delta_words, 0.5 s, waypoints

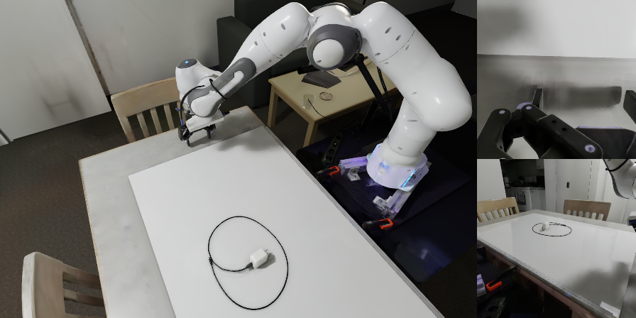R -164 780 811, 1 100 -2, -88 0 -48, 88. Camera 788, 0 74 67, 100 0 0

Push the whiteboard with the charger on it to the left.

R right 2 up 3 near 2 tipaway 1 cw 1 tipleft 1 close 1
